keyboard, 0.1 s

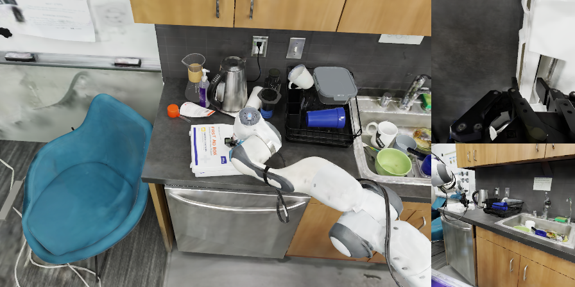R 103 1154 886, -2 93 36, -100 0 -6, 32. Camera 1208, 0 79 62, 100 0 0

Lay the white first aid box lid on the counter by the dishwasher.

> x1
